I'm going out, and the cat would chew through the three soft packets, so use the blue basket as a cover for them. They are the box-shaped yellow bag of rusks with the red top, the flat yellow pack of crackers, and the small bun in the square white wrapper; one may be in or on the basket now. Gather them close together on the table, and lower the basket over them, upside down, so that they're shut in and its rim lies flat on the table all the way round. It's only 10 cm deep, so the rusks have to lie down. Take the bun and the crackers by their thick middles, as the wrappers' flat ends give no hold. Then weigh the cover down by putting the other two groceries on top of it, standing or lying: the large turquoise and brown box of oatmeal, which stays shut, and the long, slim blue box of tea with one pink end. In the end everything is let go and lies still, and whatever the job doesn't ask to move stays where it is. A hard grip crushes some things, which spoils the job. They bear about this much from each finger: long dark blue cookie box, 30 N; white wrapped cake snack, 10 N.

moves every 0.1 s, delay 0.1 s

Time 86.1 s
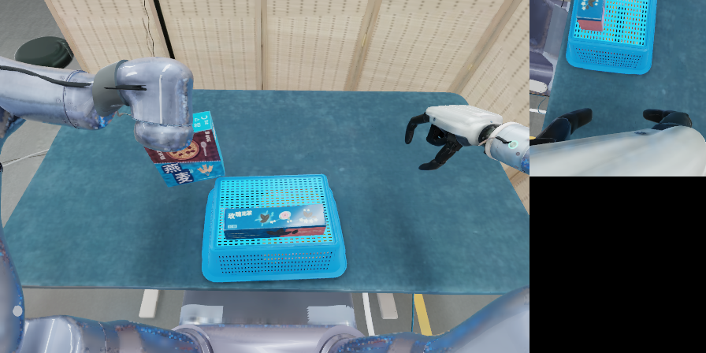C555 R575611345456590502484491598058e616553240 L456609355499600491481509598051e423547314

R530493492512504502500 L537494494500504501490
R519495496508503502500 L523497496
R517492496507502501500 L522497496499502501490e521487501
R522486495510502500500 L528497494499502501490e528484501
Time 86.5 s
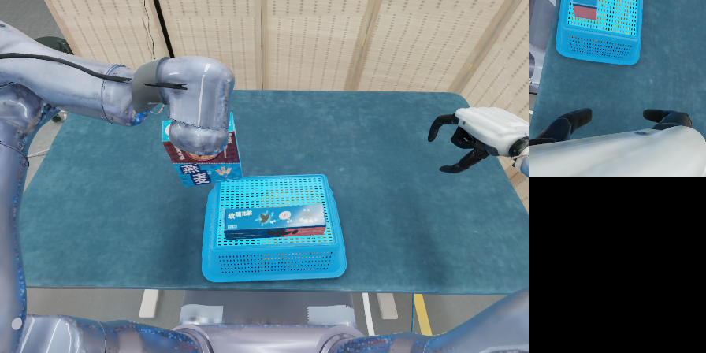C555 R583609343455588514488479597058e614556230 L467608353498600490484509598051e433545316

R528485494511503501500 L537495494499504500490
R517489496507502501500 L522498496
R506497498 L522499495499502501490
L530499494499503501490e529490497
